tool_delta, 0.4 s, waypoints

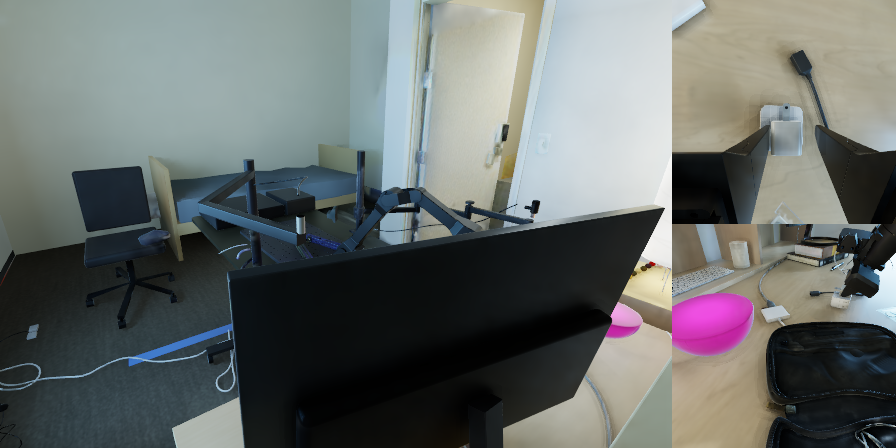R 411 557 781, 11 89 -44, -77 -20 -60, 42. Camera 603, 0 33 94, 100 0 0

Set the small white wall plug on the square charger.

R492511461504501487498
